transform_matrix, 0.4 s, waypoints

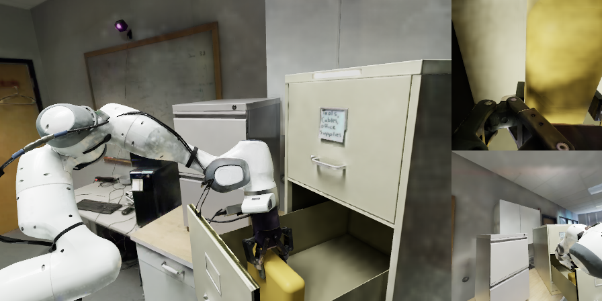R 356 -342 272, -18 -24 -95, 86 -51 -3, 61. Camera -165 -571 738, 80 55 -24, 56 -83 -5
matrix: 0.485 0.857 -0.176 0.356 0.822 -0.515 -0.242 -0.342 -0.298 -0.028 -0.954 0.272; gripper: 0.061

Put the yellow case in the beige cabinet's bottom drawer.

matrix: 0.484 0.862 -0.152 0.355 0.818 -0.508 -0.271 -0.341 -0.311 0.007 -0.950 0.301; gripper: 0.083
